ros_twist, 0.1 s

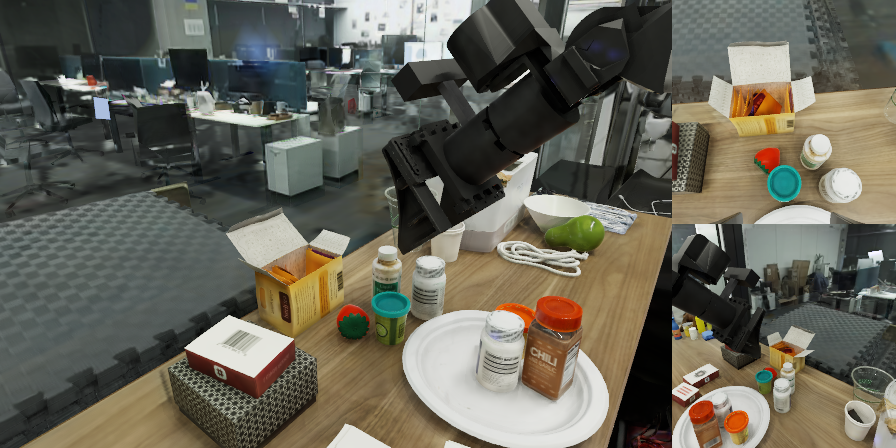R 549 -32 165, 74 -7 -67, -9 -100 0, 74. Camera 341 381 374, 59 -71 -39, -77 -63 -1

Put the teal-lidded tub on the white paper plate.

twist: {linear: {x: 0.005, y: -0.008, z: -0.172}, angular: {x: 0.00, y: 0.00, z: 0.00}}
gripper: {position: 0.074}
